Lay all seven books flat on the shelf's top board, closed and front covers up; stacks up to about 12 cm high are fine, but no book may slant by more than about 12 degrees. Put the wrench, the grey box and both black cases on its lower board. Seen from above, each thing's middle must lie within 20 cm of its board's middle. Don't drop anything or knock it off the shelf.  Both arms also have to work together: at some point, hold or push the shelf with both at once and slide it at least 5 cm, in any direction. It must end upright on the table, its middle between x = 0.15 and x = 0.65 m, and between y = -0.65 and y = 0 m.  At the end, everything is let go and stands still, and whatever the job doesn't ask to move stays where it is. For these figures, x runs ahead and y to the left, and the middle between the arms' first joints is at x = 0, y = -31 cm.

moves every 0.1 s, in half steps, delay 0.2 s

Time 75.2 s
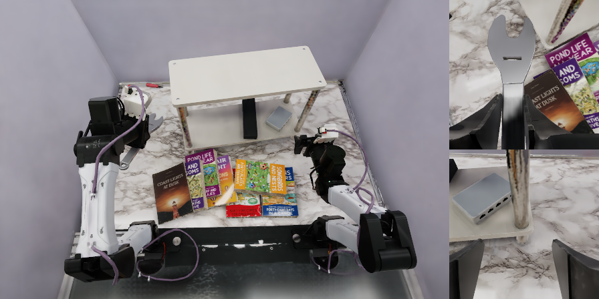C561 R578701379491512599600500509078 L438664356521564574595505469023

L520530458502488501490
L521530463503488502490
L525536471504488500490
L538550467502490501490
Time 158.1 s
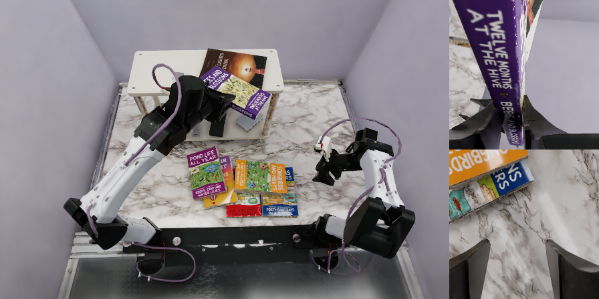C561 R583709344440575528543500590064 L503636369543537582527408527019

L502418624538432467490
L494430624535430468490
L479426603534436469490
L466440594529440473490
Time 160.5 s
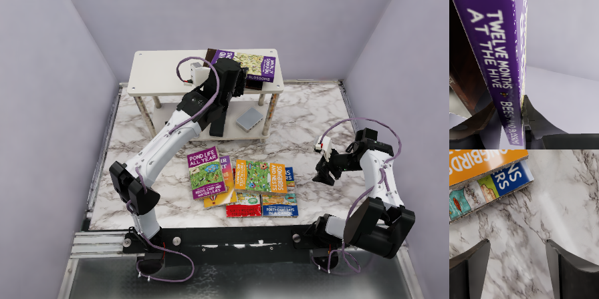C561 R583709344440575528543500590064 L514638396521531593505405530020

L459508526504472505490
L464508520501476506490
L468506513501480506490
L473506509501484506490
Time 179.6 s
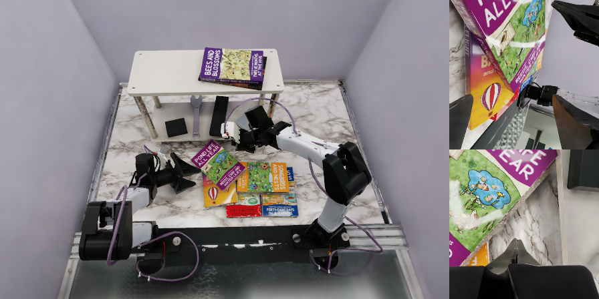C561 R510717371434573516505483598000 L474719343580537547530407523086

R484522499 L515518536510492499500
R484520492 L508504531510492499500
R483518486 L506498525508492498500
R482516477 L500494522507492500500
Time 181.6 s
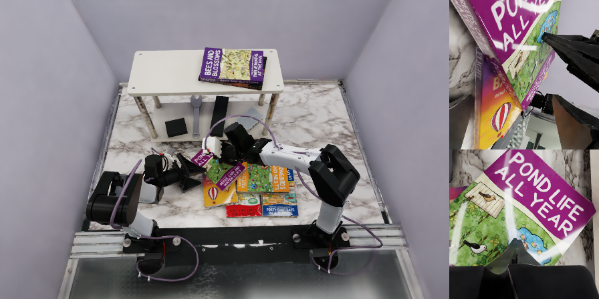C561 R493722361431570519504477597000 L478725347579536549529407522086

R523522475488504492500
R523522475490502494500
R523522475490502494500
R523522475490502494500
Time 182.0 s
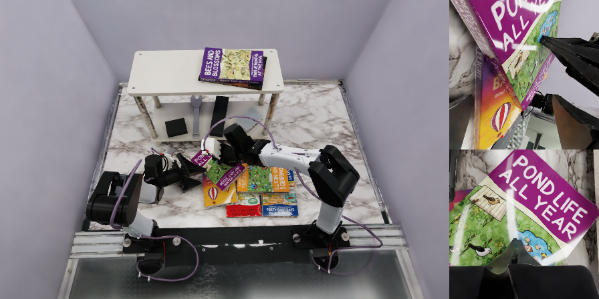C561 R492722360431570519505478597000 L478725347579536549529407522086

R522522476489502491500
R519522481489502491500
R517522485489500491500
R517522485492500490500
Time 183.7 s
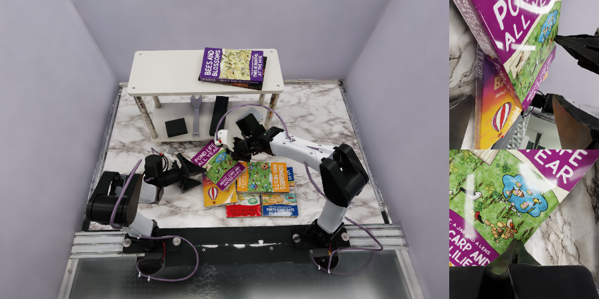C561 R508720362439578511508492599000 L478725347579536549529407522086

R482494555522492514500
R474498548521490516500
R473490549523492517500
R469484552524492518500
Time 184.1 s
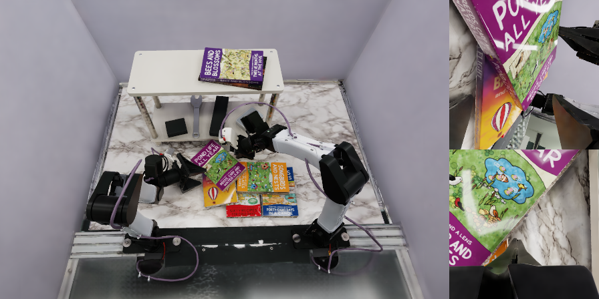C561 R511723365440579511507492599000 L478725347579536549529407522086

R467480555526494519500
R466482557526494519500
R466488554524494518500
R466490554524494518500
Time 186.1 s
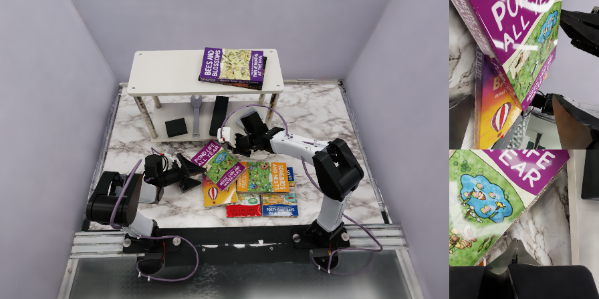C561 R507724371433573516505482598000 L478725347579536549529407522086

R502502497
hold
R502502497
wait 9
R494498494
R486498489
R480498480
R474498474
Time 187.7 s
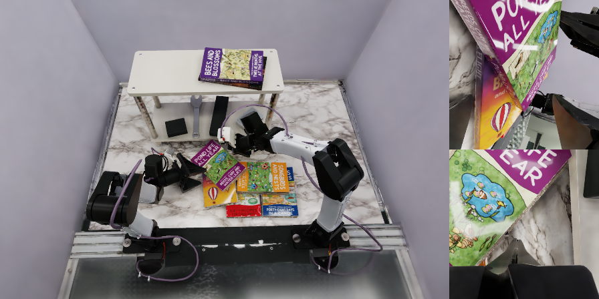C561 R507725371434573516505483598000 L478725347579536549529407522086

R468500468
R469502466
R469502463
R467506458
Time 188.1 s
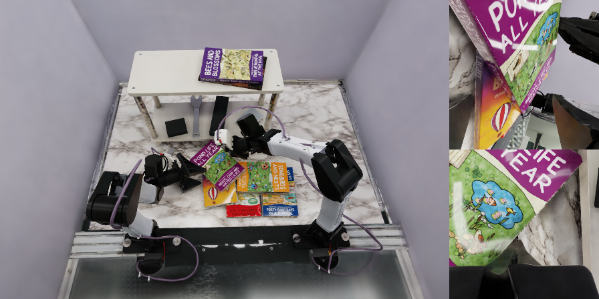C561 R504725368434574515505484599000 L478725347579536549529407522086

R472504458
R474502462
R480500468
R485496479505500503500
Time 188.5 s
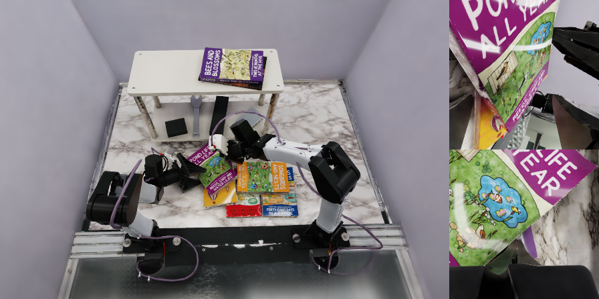C561 R500726363435574515505484599000 L478725347579536549529407522086

R487494483505500503500
R485494479505500503500
R483494475505498503500
R481496471504498505500
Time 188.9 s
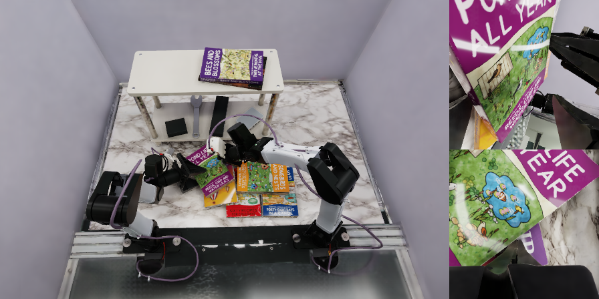C561 R498727361435575516506484599000 L478725347579537549529407522086

R480494468504496505500
R483494470501496506500 L499496502
R485494471501494506500 L499496502
R484494473501494506500 L499496502
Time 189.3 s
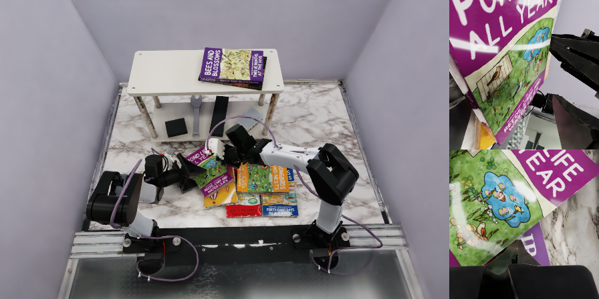C561 R497727360436575518507482598000 L478726347579537548529407523087

R486494474501494506500 L499496502
R486494474501494506500 L499494502
R486494474501494506500 L501496503
R487494475500494504500 L502496501
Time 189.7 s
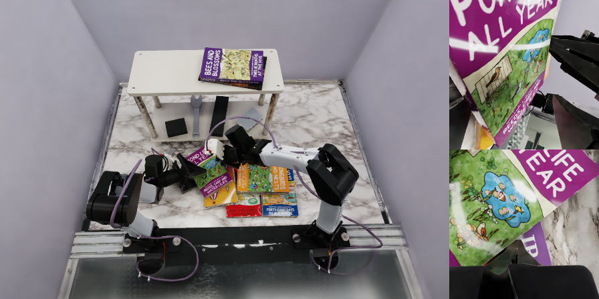C561 R497727360436575519508482598000 L478726347579537548529407523087

R488494481500494504500 L502494501
R489494488500494504500 L501494503
R488494492500496504500 L501494503
R488494492500496504500 L501494503
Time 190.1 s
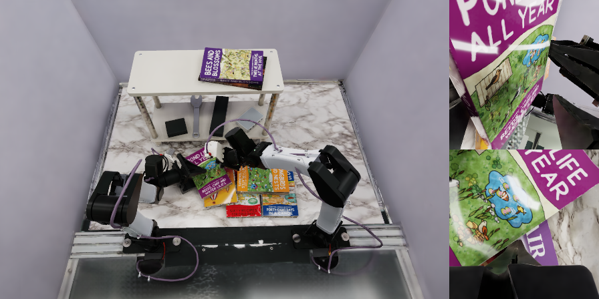C561 R497727358436575519507481598000 L478726346579538548530407524087

R487494494500496504500 L501494503
R501480506500496504500 L501490503504500500460
R515466517500496504500 L501488503504500500460
R532446520498494506500 L502484501504502500460
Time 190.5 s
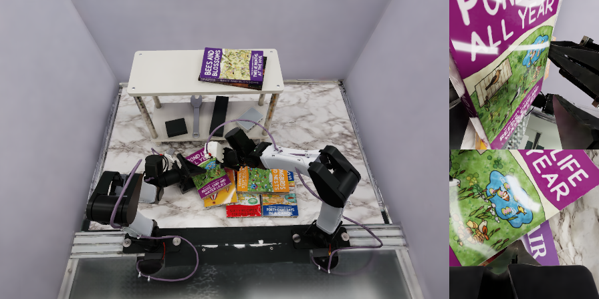C561 R497727358436575519507481598000 L477726346579538548530408524083

R545430522498494506500 L504480500507502497460
R563418524500496504500 L504486500504502498460
R573412523 L504494498499502497468
R572428525 L500512493492500502472
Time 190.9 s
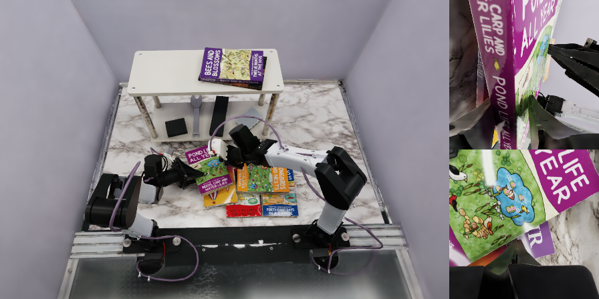C561 R500722357434573516506484599000 L477724347579536550529407521031

R587448520502502494514 L499520487490500505475
R599466516496504491512 L499524487488500507476
R600478514495506490511 L499524487490500505476
R609488508492508490520 L498524489490500505490
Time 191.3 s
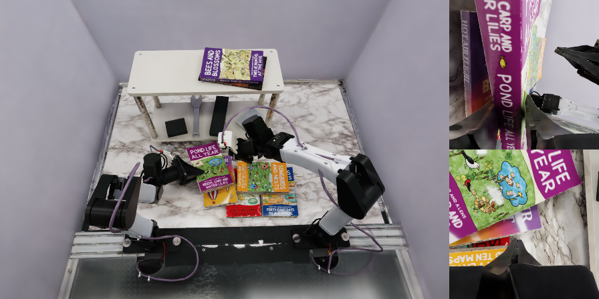C561 R508711358431571515505484599006 L478721348580532551527405517025

R614500499489508491520 L498522489490500505490
R619512493487510491515 L498522489490500505490
R623518489485512490521 L499516490490500505490
R621518485487512491520 L501510491491500504490
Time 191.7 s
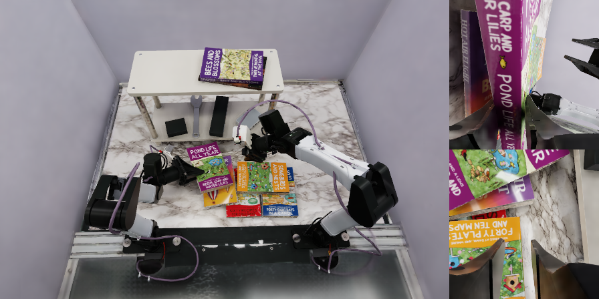C561 R520706358431571516509487599031 L478721348580533551527406518025

R618516483485510493514 L501502491492500505490
R620516479485512493514 L501480491492500505490
R617516477487512494513 L503458492492500502490
R615518471485512493510 L504438493493500500490
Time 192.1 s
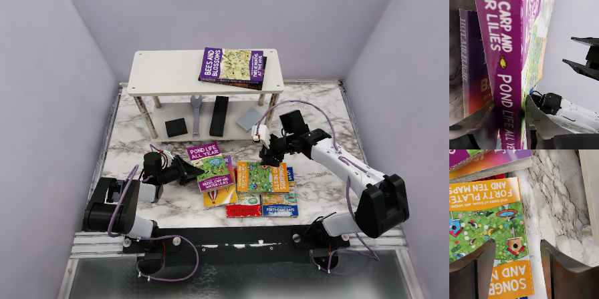C561 R535706357432571517516492598053 L478721348579535550529406519025

R613518468487512494500 L504426498496500500477
R612518465487512494500 L503414507498500496478
R610520461486512496500 L503400514502498494479
R609518456486514496500 L504386519506498490479
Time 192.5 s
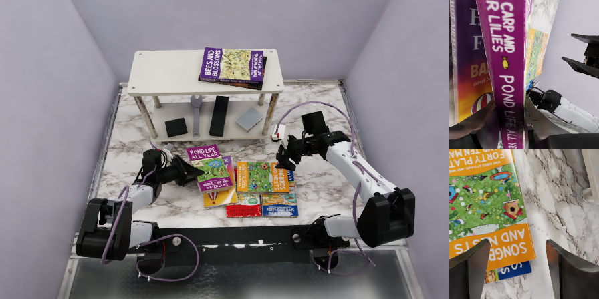C561 R550706355434572521525495597064 L478716345578541548533409524023

R606518453488514497500 L507376523512498489490
R597518452489512495500 L508376521512500489490
R572516458490508496500 L508394521513500487490
R559514459489504498500 L507416519513500487490
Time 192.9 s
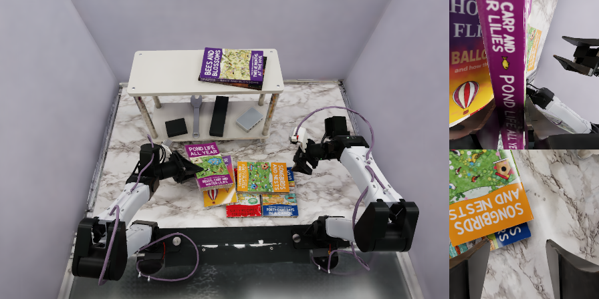C561 R565707352436572526535496594064 L478707345577544546535410527023

R552514460489504498500 L505436518513500487490
R552514462488506500500 L507442519515500488490
R547514464489506498500 L507436523519500486490
R539512465488504500500 L507434526520500487490
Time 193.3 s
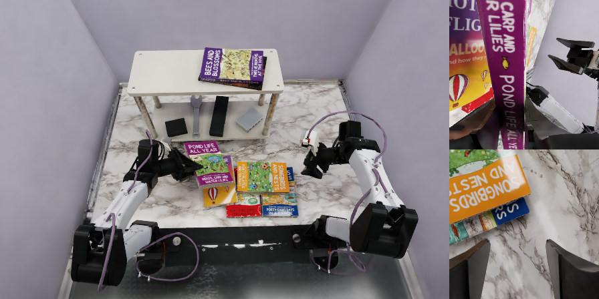C561 R574708349438573529539496592064 L478704345577546545535411530023

R533512467488504500500 L506432528523500486490
R529510469488504500500 L507434526523500486490
R528510471490504501500 L508444521520500487490
R528510471490504501500 L508456514516502489490
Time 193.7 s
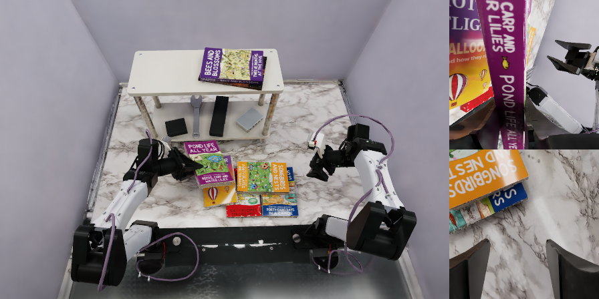C561 R578708348440574531541496591064 L478702345577545546534411530023

R528508471490504501500 L505470510514502492490
R520508472489502502500 L505482508510502495490
R514508474489502502500 L501490506508502498490
R511508476489500502500 L500496504
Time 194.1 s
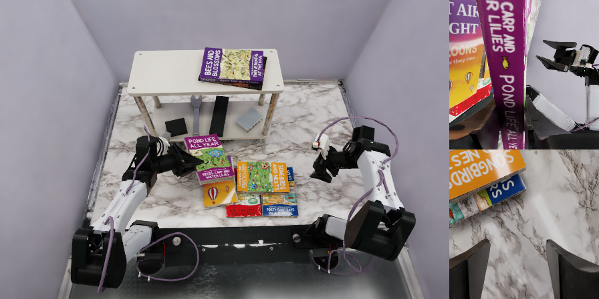C561 R581708347441574532543496590064 L479696347579539548530408525023

R510508478489502502500
R510508478489502502500 L497504501
R510508480489502502500 L496506502
R507508481489502502500 L497506501
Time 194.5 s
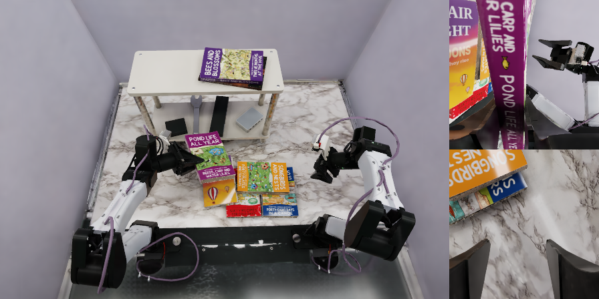C561 R582708346441574531543496590064 L479695348580536548529407522023

R502506485492500502500 L497506501
R501504491494500501500 L497506501
R500502496 L497506501
L497506501
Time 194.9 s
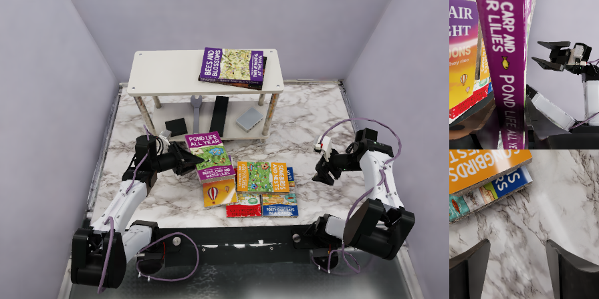C561 R583709344440575529543499590064 L479695348580536548529407522023

L499504502
L499504502
L500504500
L500504500
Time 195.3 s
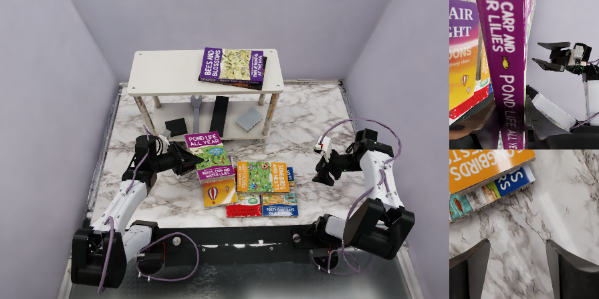C561 R583709343440575529543500590064 L479695348580536548529407521023

L500504500
L500504500
hold
L500504500
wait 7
L516462486508500498490
L533422471517502496490
L542382456523502493490
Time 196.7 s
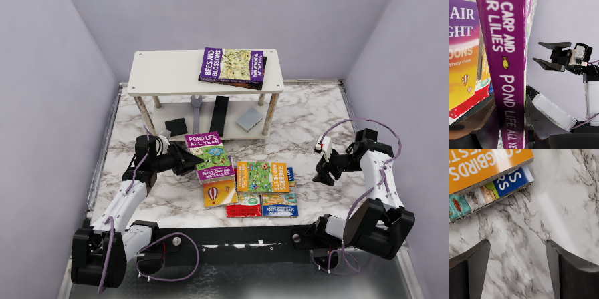C561 R583709344440575529543500590064 L479695348580537548530407522023

L549352446529504488490
L538348448526498486490
L528362452520492484490
L519368460512486484490
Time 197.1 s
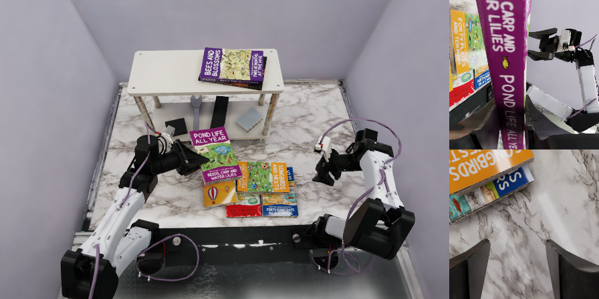C561 R583709344440575529543500590064 L486679341583528549528404508023

L513366468512482481490
L506358487511476479490
L503350502512470477490
L503352533510462478490
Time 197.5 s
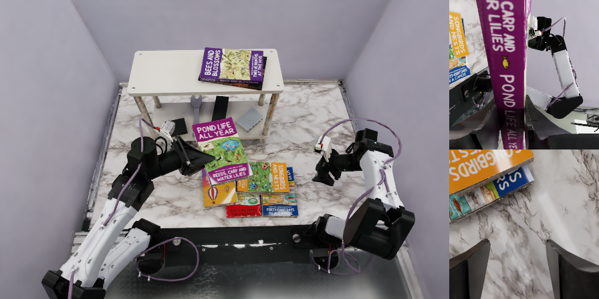C561 R583709344440575529543500590064 L491659333584518551522402499023

L503356559507456478490
L508374595500450481490
L509392620496444483490
L511420621495446485490
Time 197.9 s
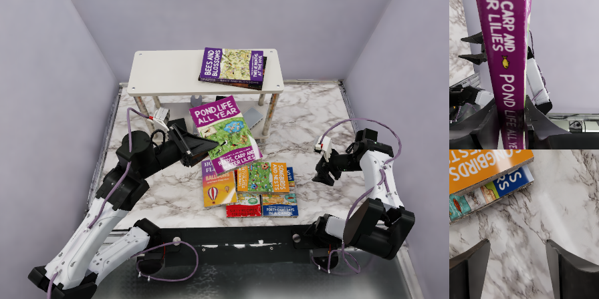C561 R583709344440575529543500590064 L494637335579508560514401495023

L506434613499452487490
L504440602501456487490
L495448571503466488490
L498444567506468487490
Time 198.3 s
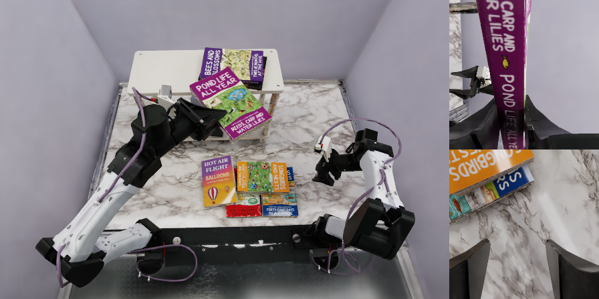C561 R583709344440575529543500590064 L498629352566511575514401502023

L499446568507468485490
L506442584507466485490
L503450566507470485490
L501454569507470485490
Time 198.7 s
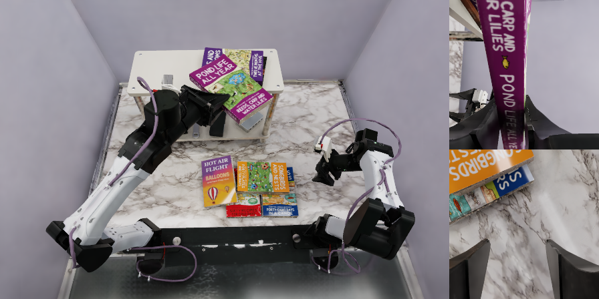C561 R583709344440575529543500590064 L500627363556513582513401506023

L500452571510468485490
L503442585511464483490
L504452595508462484490
L503462596506462483490
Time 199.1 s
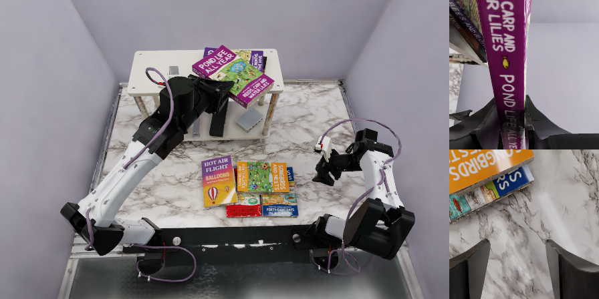C561 R583709344440575529543500590064 L503627374546515587513401510023

L495464575505466484490
L491474566502472485490
L488480552500476488490
L486480541502480489490
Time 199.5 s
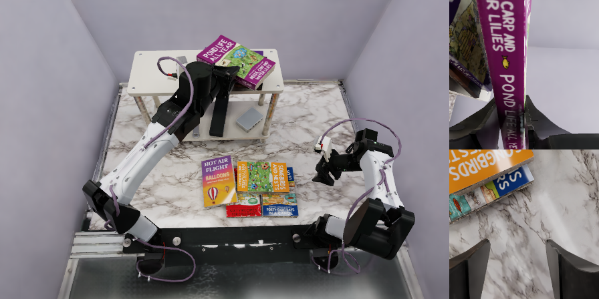C561 R583709344440575529543500590064 L507628388534517592511402514023

L486490534499484490490
L483494527498486492490
L481492526498486492490
L482486524500488493490
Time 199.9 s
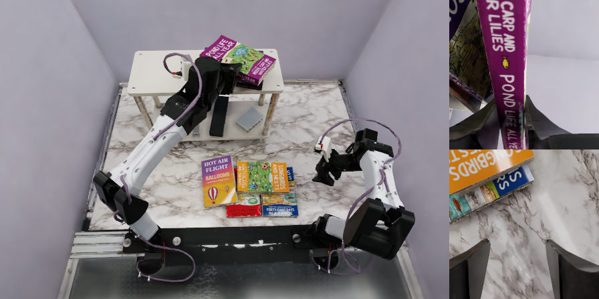C561 R583709344440575529543500590064 L508631393531521593510402519023

L482478517504488490490
L481484514503490492490
L483490513502490494490
L481496514499490494490
